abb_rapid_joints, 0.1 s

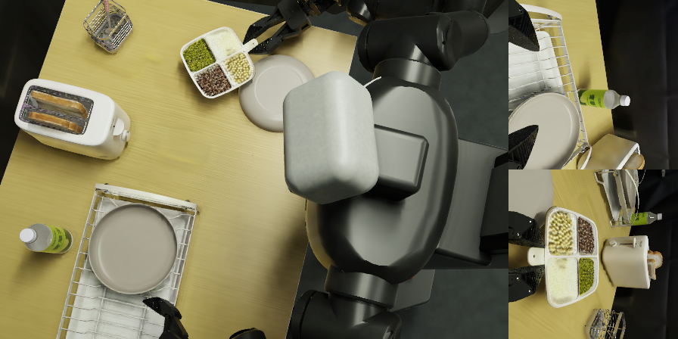R joints 33 -33 -18 -85 -24 -20 57, 312 -361 72, 68 64 -36, 69 -73 0, 22. L joints 19 9 29 -153 -14 74 -55, 377 340 232, 78 -21 -58, -25 -97 1, 92. Camera 157 181 1353, 5 -18 -98, -97 -25 0
T_ROB_R: MoveAbsJ [32.7,-32.6,-17.8,-84.7,-24.2,-20.4,56.9], vmax, fine, tool0;
T_ROB_R: g_MoveTo 22.4;
T_ROB_L: MoveAbsJ [19.4,9.4,29.0,-153.4,-13.7,73.8,-55.0], vmax, fine, tool0;
T_ROB_L: g_MoveTo 92.4;

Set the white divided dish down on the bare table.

T_ROB_R: MoveAbsJ [29.2,-33.3,-16.3,-82.3,-23.9,-19.6,57.5], vmax, fine, tool0;
T_ROB_R: g_MoveTo 0.0;
